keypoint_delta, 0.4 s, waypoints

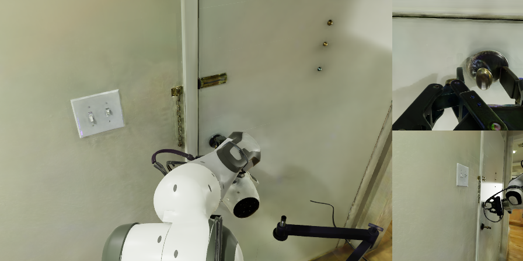R 72 771 929, -16 22 96, -6 -98 21, 46. Camera 1146, 0 60 80, 100 0 0

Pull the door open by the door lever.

R504500499503500501502500501
